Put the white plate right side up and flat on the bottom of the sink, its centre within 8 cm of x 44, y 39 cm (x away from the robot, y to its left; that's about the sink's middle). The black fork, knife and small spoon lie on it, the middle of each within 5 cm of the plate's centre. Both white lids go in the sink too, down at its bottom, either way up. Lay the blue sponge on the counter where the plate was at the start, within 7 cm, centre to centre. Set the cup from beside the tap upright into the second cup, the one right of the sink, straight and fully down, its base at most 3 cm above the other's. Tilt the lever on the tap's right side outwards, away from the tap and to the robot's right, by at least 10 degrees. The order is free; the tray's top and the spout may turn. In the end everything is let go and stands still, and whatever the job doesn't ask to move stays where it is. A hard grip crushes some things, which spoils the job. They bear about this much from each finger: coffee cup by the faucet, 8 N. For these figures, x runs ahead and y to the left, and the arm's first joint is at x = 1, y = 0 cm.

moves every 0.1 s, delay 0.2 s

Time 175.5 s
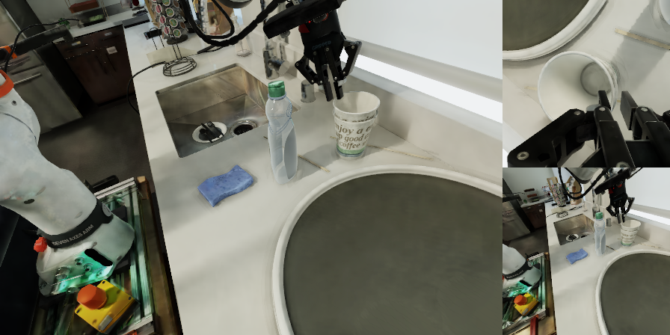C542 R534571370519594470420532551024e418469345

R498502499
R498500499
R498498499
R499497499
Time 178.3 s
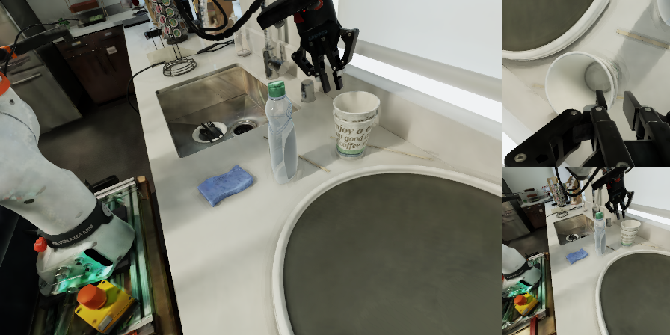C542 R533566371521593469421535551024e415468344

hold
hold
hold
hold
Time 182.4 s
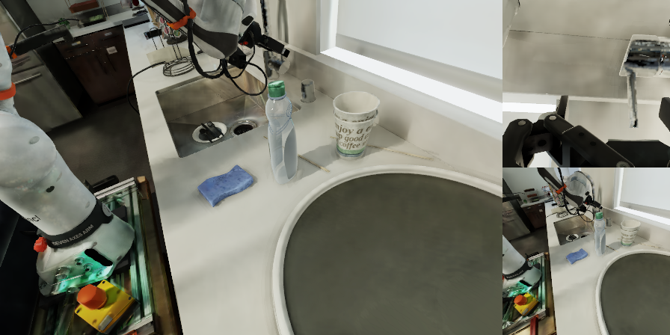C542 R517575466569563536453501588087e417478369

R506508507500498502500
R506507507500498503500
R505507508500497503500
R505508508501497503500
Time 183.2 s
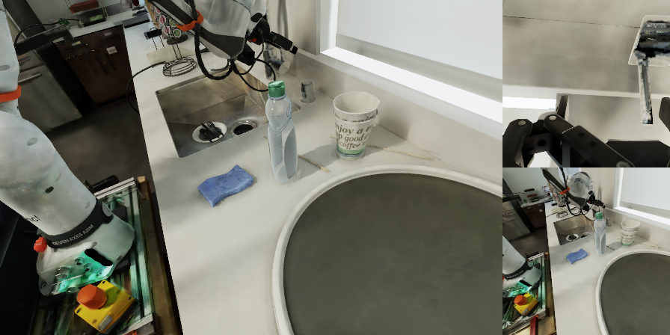C542 R523575469570563535454502589087e420481371

R495507505501497503500
R495507504501497503500
R495507503501497503500
R496507503501497502500
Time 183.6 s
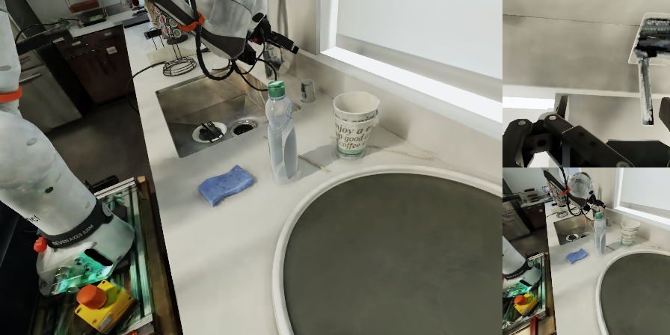C542 R523575469569563535454502589087e420481372

R497505502
R498503501
hold
hold
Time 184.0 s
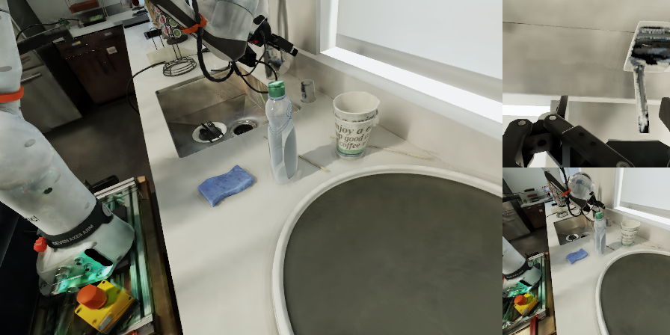C542 R522577470567565537452500588087e421482372

hold
hold
hold
hold
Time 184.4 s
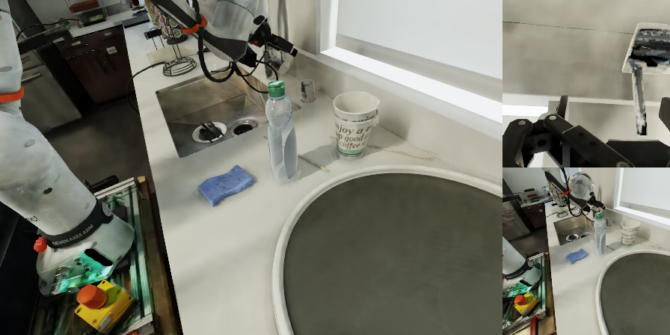C542 R522577470567564537451501587087e421482372

hold
R503500493
R506501486
R506501486
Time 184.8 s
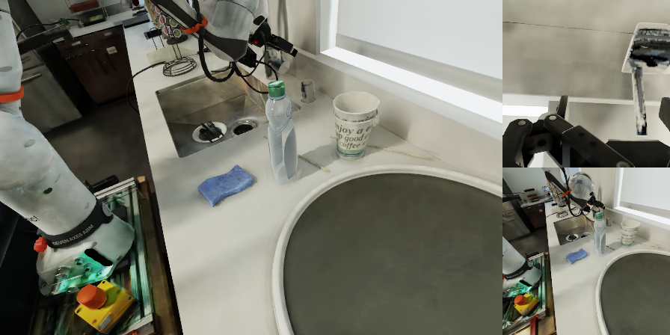C542 R522577470567564537451500587087e421482372

R506500484
R505500484
R502500488
R502500488
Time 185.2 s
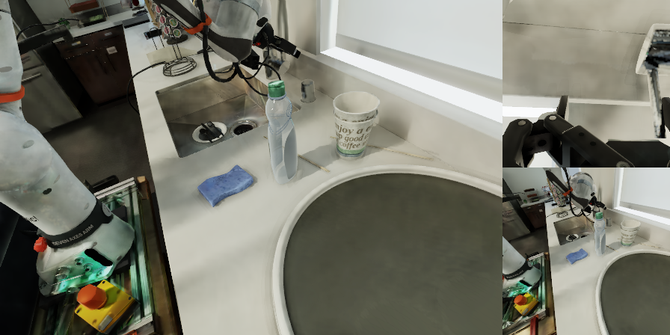C542 R525578466567564537451500587087e422482371

R502499487
R504499485
R505500482
R506500480
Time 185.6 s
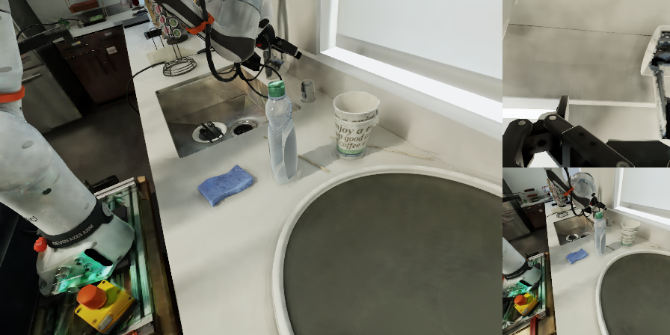C542 R524578466567564538451499587087e423482371

R508500478
R508499478
R508499479
R508498481
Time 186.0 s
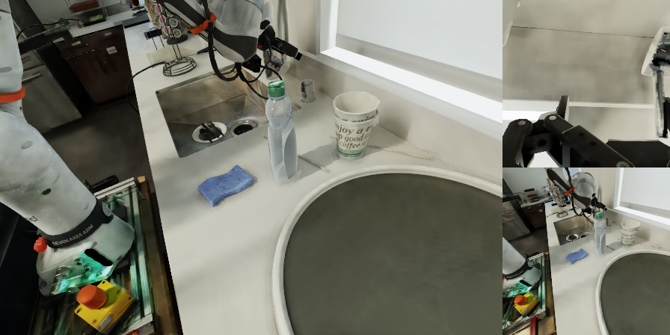C542 R524579465566564539450499587087e423482370

R508498482
R507497482
R507497482
R507497482
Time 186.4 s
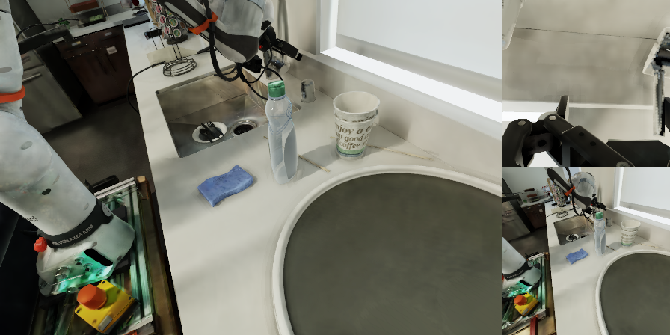C542 R525579464566564539450499586087e423482370

R507497482
R507497482
R508497480
R509497478
R510497476
R511497475
R510497476
R510496477
R509496479498503499500
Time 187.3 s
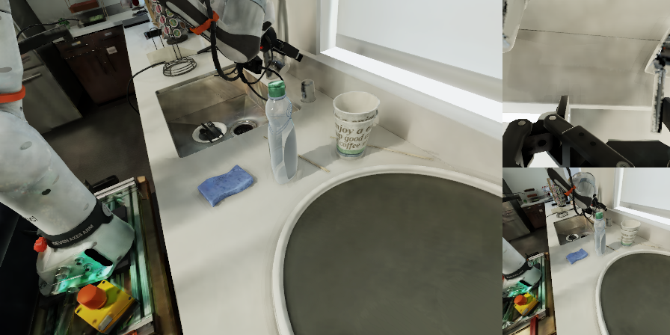C542 R525579463566564540449498586087e423482370

R509495480498503499500
R509495480498503499500
R509495480498503499500
R509495480498503499500
R509495480498503499500
R505494485498503499500
R501493490498503499500
R492488489498503499500
R482484488498502499500
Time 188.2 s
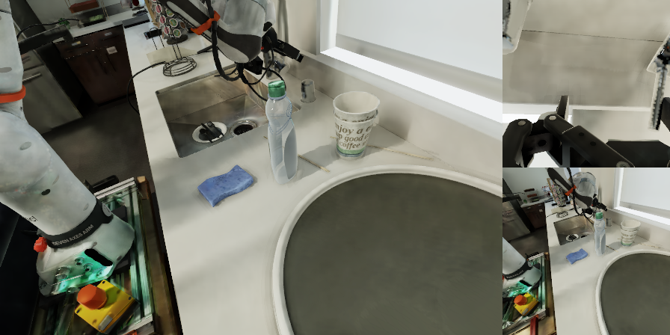C542 R525580463565564540449498586087e423482370

R470479484498502499500
R461477481497502499500
R458476480497502499500
R459478479496502499500
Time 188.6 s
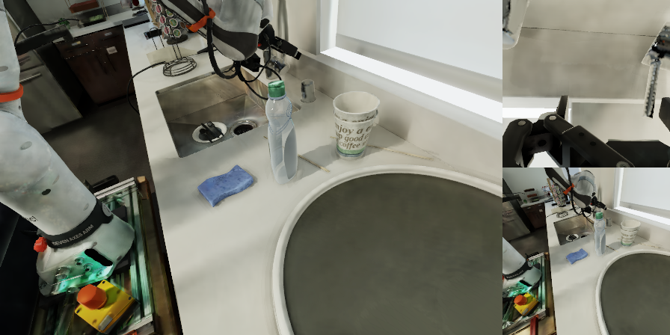C542 R523576462565564540450497586087e421479368

R464482478496502499500
R473489480496502499500
R477492481496502499500
R480494482496502499500
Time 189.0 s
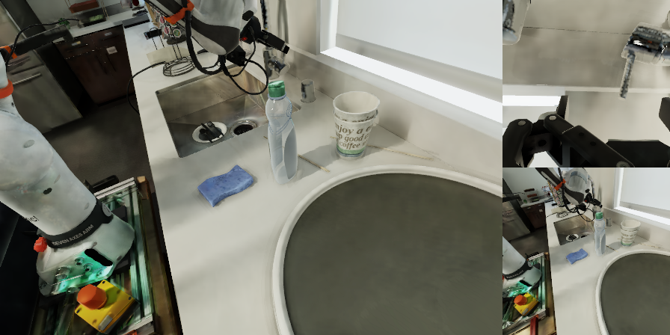C542 R513569460566563541450497586087e415473362

R481495484496502499500
R482495485497502499500
R483494486497502500500
R484494486497502500500
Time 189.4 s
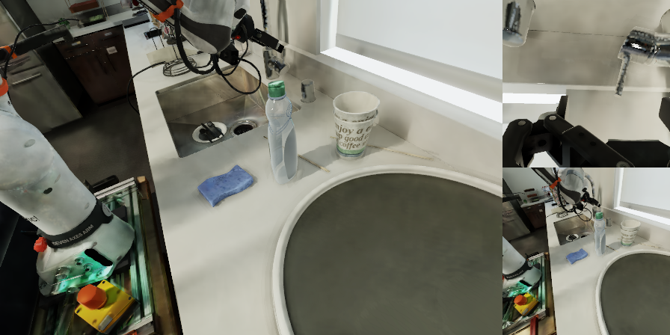C542 R509568458566564540450497586087e412471358

R484494486497502499500
R485496487496502499500
R487497488496502499500
R489499489496502499500
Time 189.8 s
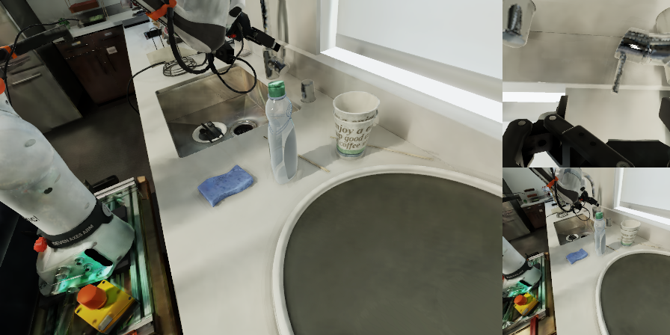C542 R507566457566564540450497587087e411470356

R491500489497502499500
R493500489497502499500
R493500490497502499500
R494500490497502499500
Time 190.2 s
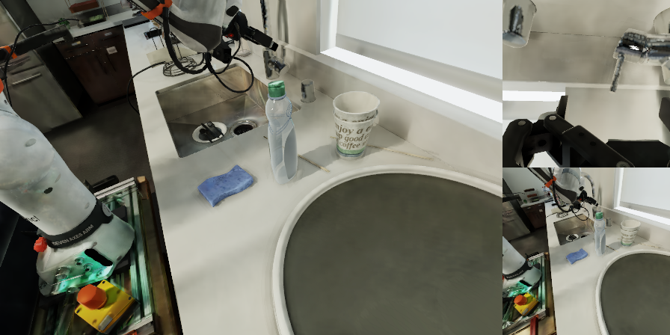C542 R506566457566564540450497587087e410469356

R493500491497501500500
R495499493
R498499496
R500499498
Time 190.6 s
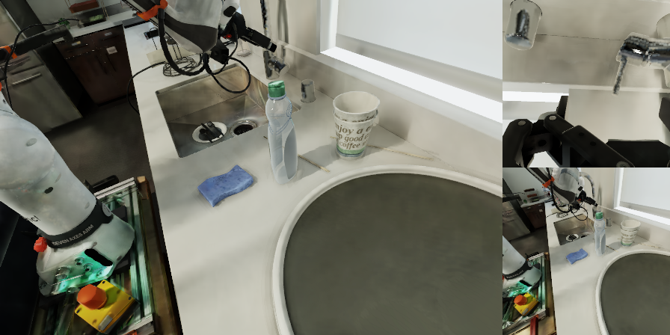C542 R504566455567564538451499587087e409468354

hold
R502501501
R502501501
R502501502
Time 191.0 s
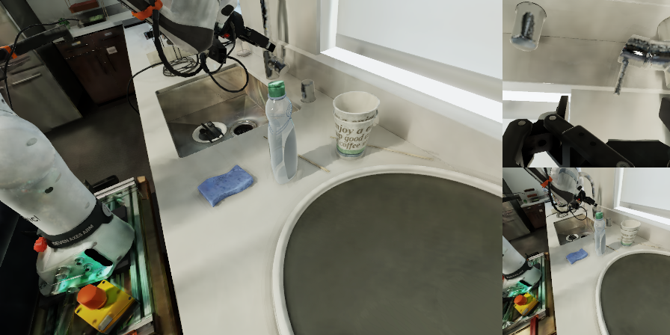C542 R504565454567564537451500587087e408468353

R501501502
R501501503
R501501503
R501501502
R501501502
R501501502
R501501502
R501501502
R501501502
R502500502
R502499502
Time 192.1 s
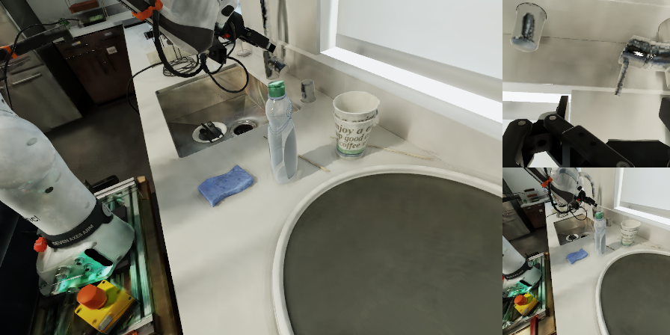C542 R504566454567565537451500587087e408468353

R501499502
hold
hold
hold
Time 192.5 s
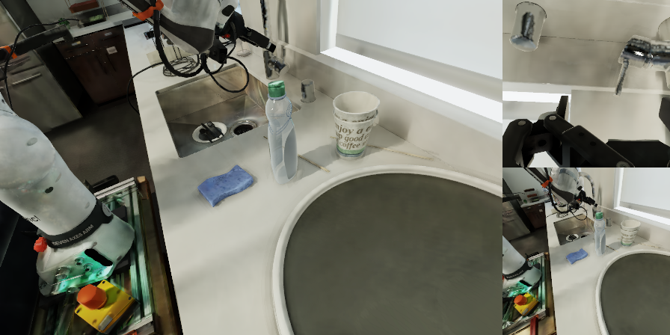C542 R504566454567565537451500587087e408468354

hold
hold
hold
hold
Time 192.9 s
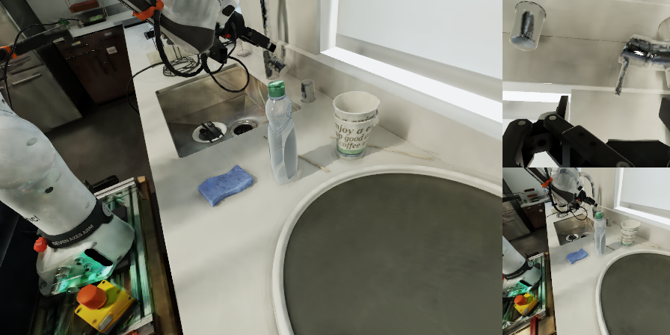C542 R505566454567564537451500587087e408468354

hold
hold
hold
hold
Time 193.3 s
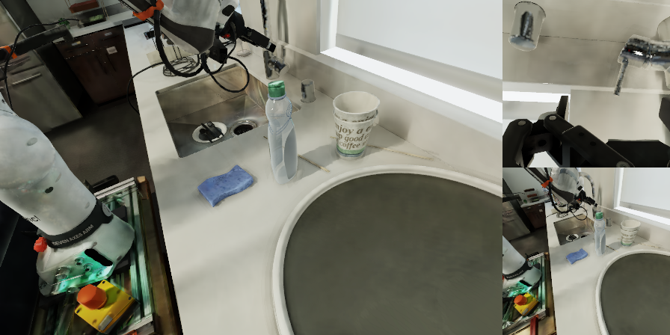C542 R504566454567565537451500587087e408468354

hold
hold
hold
hold
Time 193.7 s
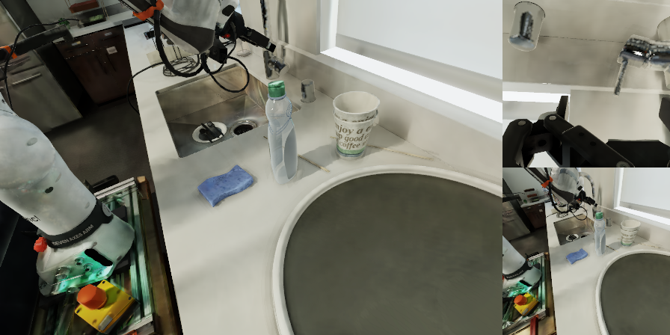C542 R504566454567565537451500587087e408468354

done
